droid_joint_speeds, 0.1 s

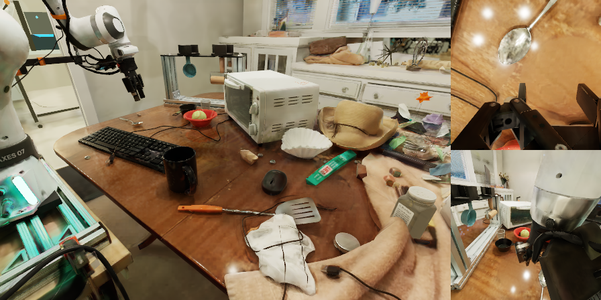R joints 52 20 -17 -121 -10 138 93, 486 298 113, 9 -20 -98, 75 65 -7, 56. Camera 15 -639 366, 65 59 -47, 67 -75 -2

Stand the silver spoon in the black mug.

[0.38, 0.43, 0.01, 0.59, 0.30, -0.58, 1.60, 0.33]
